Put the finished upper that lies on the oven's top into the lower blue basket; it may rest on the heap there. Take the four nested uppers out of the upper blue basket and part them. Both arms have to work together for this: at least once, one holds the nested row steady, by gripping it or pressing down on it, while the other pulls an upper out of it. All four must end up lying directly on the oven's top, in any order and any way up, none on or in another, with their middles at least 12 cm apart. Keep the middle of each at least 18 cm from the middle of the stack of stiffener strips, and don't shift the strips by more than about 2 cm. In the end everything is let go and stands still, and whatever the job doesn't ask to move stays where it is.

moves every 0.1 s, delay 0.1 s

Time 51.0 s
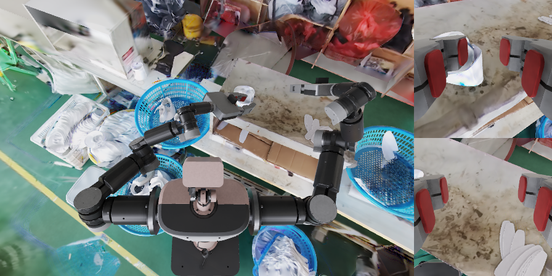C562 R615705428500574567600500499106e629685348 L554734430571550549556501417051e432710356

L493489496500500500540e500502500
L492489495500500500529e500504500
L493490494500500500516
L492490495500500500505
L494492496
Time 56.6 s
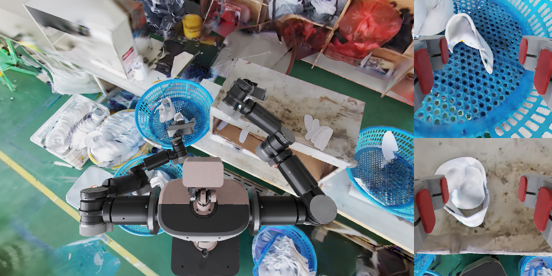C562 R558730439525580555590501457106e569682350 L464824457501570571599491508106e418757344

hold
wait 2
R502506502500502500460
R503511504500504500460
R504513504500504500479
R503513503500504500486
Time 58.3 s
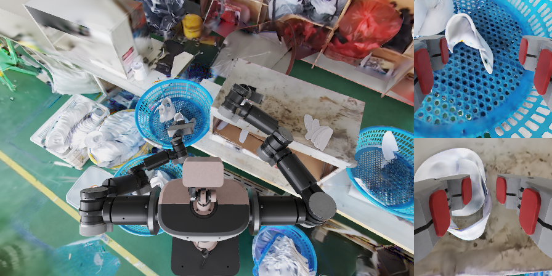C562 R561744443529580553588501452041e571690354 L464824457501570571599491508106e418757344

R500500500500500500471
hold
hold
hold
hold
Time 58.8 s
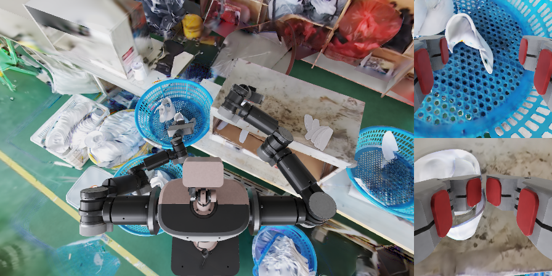C562 R561743443529579553587501452010e571691355 L464824457501570571599491508106e418757344

hold
hold
hold
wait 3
R499495498
R498489496
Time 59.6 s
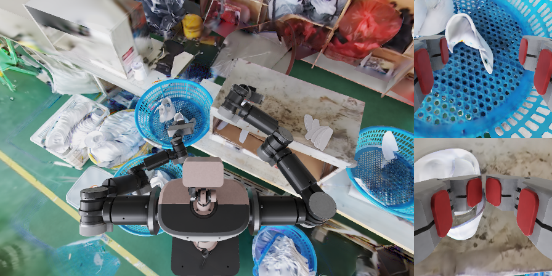C562 R561743443529580553587501451010e571690354 L464824457501570571599491508106e418757344

R498487496
R497486496
R497486496
R499491498
R500497500
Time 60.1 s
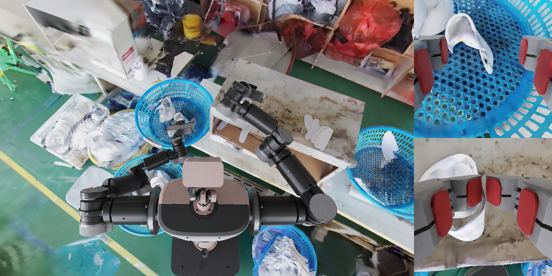C562 R560738441529580553587500451010e568685351 L464824457501570571599491508106e418757344

hold
hold
hold
R500494500500500500540
R500488500500500500540
R500485500501500500540
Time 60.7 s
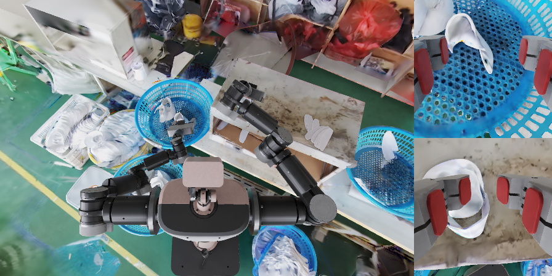C562 R560736441529580553587500451044e567683349 L464824457501570571599491508106e418757344

R501491499500501499540
R500497500500500499539e496495495
R500500500500500500521e501501501
R501499500500500500506e504503504
Re504503504
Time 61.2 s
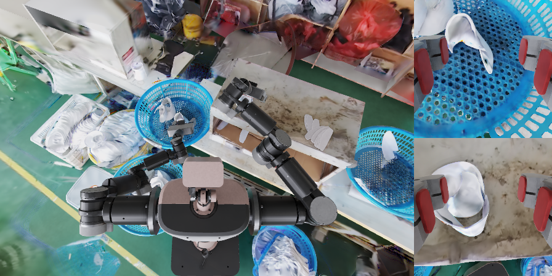C562 R560733441529579553588500452106e564678344 L464824457501570571599491508106e418757344

Re503503504
Re503503504
R498501500499499501500e501499500
R495500500498495501500e507499504
R491499500496489501500e516500510
R489498500495485502500e525501514
R488495498495481503500e532502517
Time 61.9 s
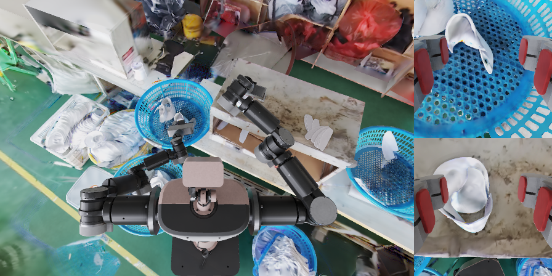C562 R557733441522582553593499463106e568677346 L464824457501570571599491508106e418757344

R490491496496478502500e537503517
R494489494497477500500e536502513
R497487492499478499500e534501509
R499486491500479499500e533502508
R503488491501482498500e529503506
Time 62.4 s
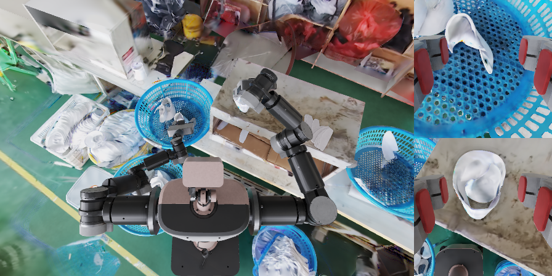C562 R552727437500585552600498504106e585678353 L464824457501570571599491508106e418757344

R504491492501487498500e523503504
R504495496501492499500e513502502
R502498499e506502501
hold
hold
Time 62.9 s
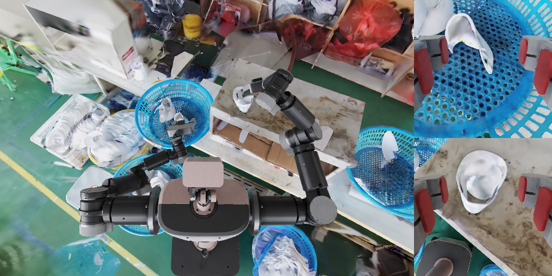C562 R553723435492584553598496521106e594679354 L464824457501570571599491508106e418757344

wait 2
R498503500500498500500e502502501
R493507501500493502500e510509505
R489512501500486504500e519519509
R487514500501482505500e527527510
R488513498503481506500e533531508
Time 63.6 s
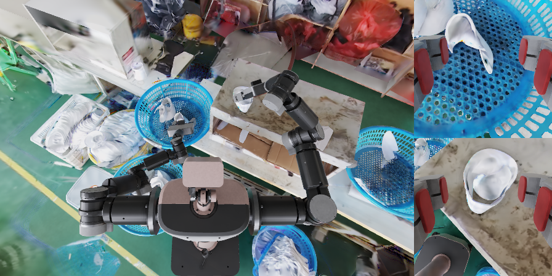C562 R550727434481584551593499536106e600685357 L464824457501570571599491508106e418757344

R492512495505480506500e536535506
R497509494507481505500e535536502
R501506493507485504500e530530499
R502503493506489503500e523522497
R503502496504493501500e514514497
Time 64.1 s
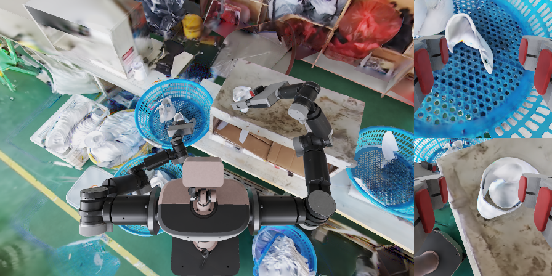C562 R546731432458577549577501564106e616700359 L464824457501570571599491508106e418757344

R502501499e504505499
hold
hold
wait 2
R498506501500502500460
R495511503500503500460
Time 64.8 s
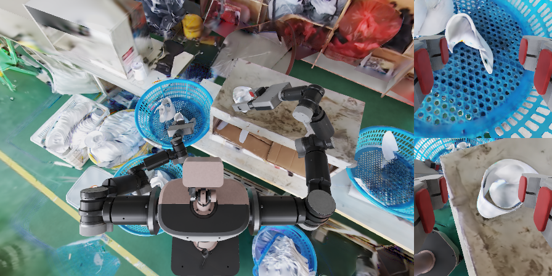C562 R547732431455574549573499568086e619704358 L464824457501570571599491508106e418757344

R494513503500503500476
R495512503500503500479e505504499
R496512503e507502498
R498514504500500500505
R497513504
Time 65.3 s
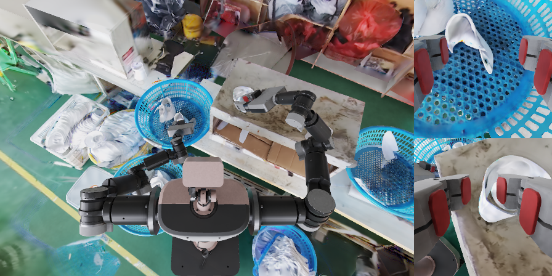C562 R544738433456574551576500565042e620707358 L464824457501570571599491508106e418757344

R498508502
R499507501499500500505e505497498
R498509502e506497498
R499509503
R498507503
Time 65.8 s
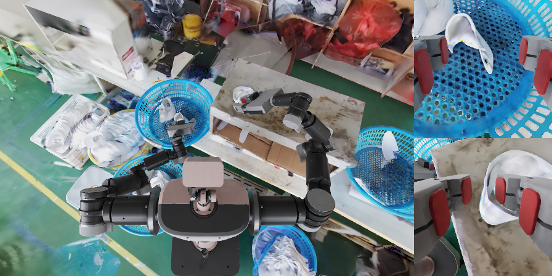C562 R542743434456574551575500566038e622709358 L464824457501570571599491508106e418757344

R499506502500500500505
R500503501500500500471
R500501500500500500468e503496499
Re503495499
R501499500500501499508
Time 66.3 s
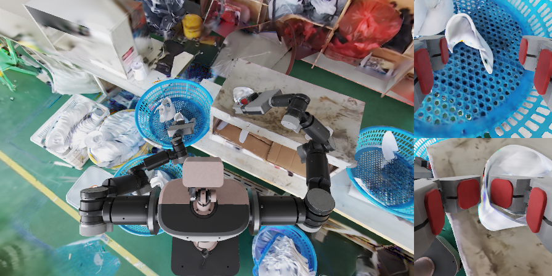C562 R542745435456574551575500566002e622710358 L464824457501570571599491508106e418757344

hold
R499499500501500500505
hold
hold
hold
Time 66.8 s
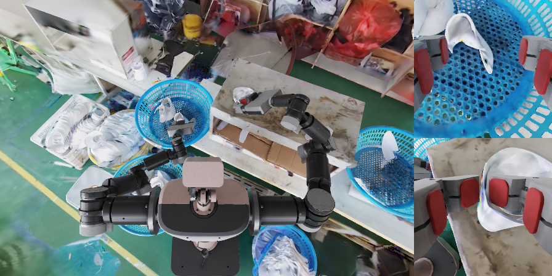C562 R542745435456574551576499565007e623710358 L464824457501570571599491508106e418757344

R502495498
R503489497
R503487497
R504486496
R504486496e506485496
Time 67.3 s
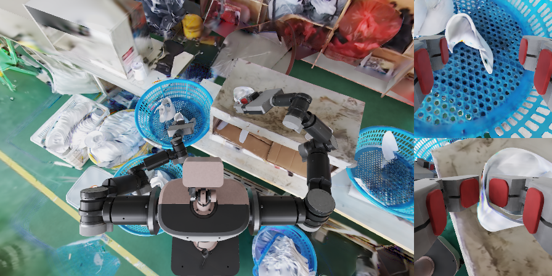C562 R542742434456574551576499565007e623707358 L464824457501570571599491508106e418757344

R502492499e505489497
R501498500
hold
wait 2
R520495507500505500500e503499498
R564486520499517500500e511499494
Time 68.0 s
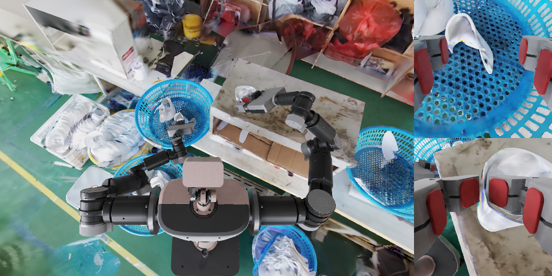C562 R545738433457574552577499564007e625704356 L464824457501570571599491508106e418757344

R594481523499525500500e515499492
R577486514499520500500e513500493
R532494505500508501500e506500497
R506498500
R500500500
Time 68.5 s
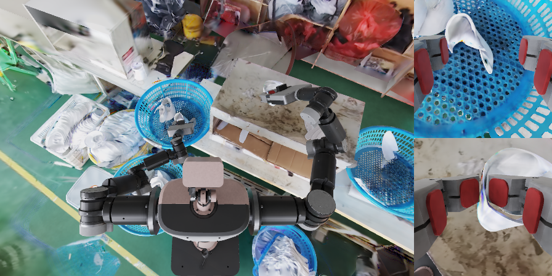C562 R577732440473575560592500540007e630703354 L464824457501570571599491508106e418757344

hold
hold
R533507509500507500500e507507497
R597522520498520499500e521519489
R609527516497522498500e522519487
R555514505499511499500e511509493
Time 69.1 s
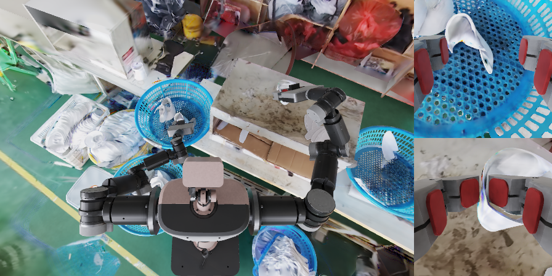C562 R601737445485576564597500523007e634707351 L464824457501570571599491508106e418757344

R510503500
hold
hold
hold
R499506502
R499512505
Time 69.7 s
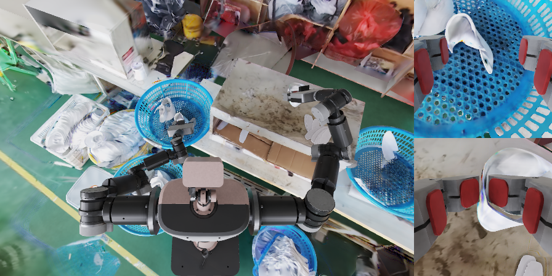C562 R610740446489576564599500517007e637710350 L464824457501570571599491508106e418757344

R500509503
R500509503e507498496
R499512505e508499495
R501510502
R500504500499501500540
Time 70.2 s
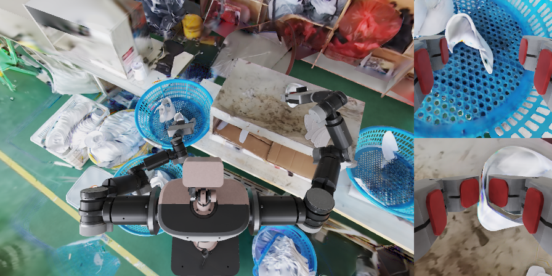C562 R609745448489576564598500518007e639712348 L464824457501570571599491508106e418757344

R500501500499501500540
R500499500500500500513
hold
hold
hold
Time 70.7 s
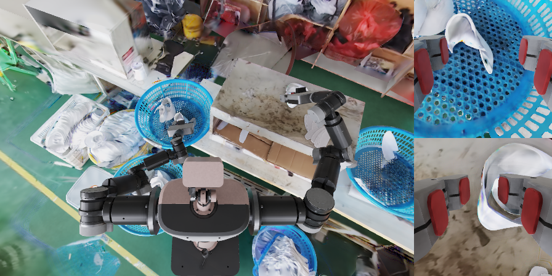C562 R609746448489576563599500517047e639712348 L464824457501570571599491508106e418757344

hold
hold
R500500500500500500506
hold
hold
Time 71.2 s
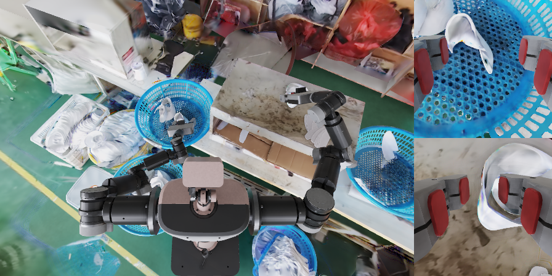C562 R609746448489576563599500517048e639712348 L464824457501570571599491508106e418757344

hold
R500500500500500500505
hold
hold
hold
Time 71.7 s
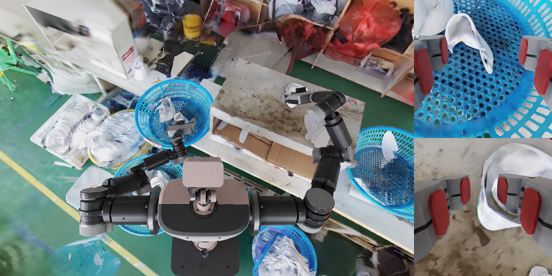C562 R609746448489576563599500517044e639712348 L464824457501570571599491508106e418757344

R500500500500500500506
hold
hold
hold
R500500500500500500505
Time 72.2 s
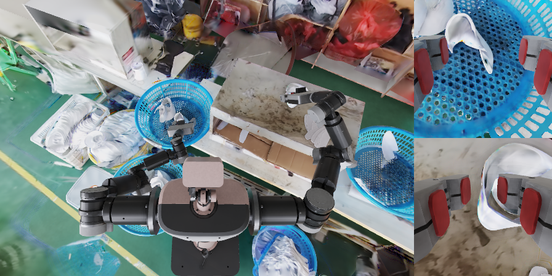C562 R609746448489576563599500517046e639712348 L464824457501570571599491508106e418757344

hold
hold
hold
hold
hold
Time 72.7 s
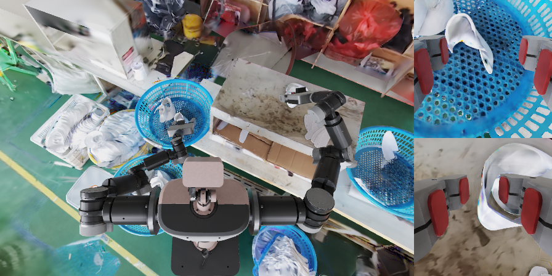C562 R609746448489576563599500517048e639712348 L464824457501570571599491508106e418757344

hold
R500500500500500500505
R501500500
hold
hold
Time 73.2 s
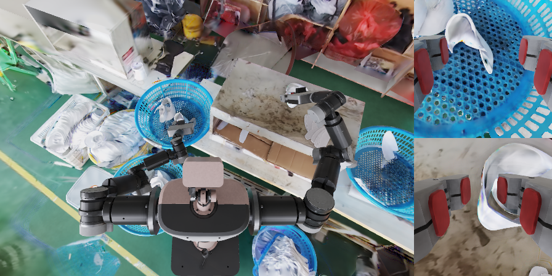C562 R609746448489576563599500517044e639712348 L464824457501570571599491508106e418757344

hold
hold
hold
R500500500500500500506
hold
